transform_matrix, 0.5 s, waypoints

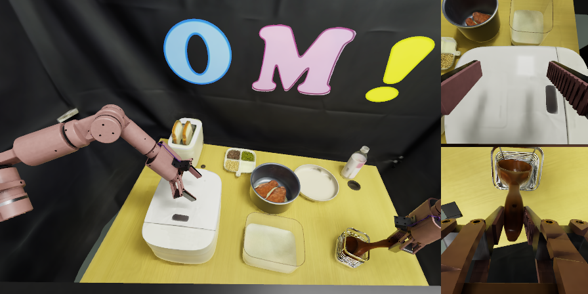R 302 -526 186, 0 0 -100, 91 -42 0, 25. L 442 75 263, -7 -57 -82, -99 12 1, 81. Base. Camera 60 -1 841, 70 0 -71, 1 -100 0
right matrix: 0.421 0.907 0.000 0.302 0.907 -0.421 0.003 -0.526 0.003 -0.001 -1.000 0.186; gripper: 0.025
left matrix: -0.094 -0.993 -0.073 0.442 -0.813 0.119 -0.570 0.075 0.574 0.005 -0.819 0.263; gripper: 0.081
base: 0.000 0.000 0.000

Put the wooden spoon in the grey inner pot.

right matrix: 0.422 0.906 0.004 0.299 0.907 -0.422 0.001 -0.527 0.003 0.003 -1.000 0.199; gripper: 0.000
left matrix: -0.095 -0.993 -0.072 0.442 -0.814 0.119 -0.569 0.075 0.574 0.005 -0.819 0.263
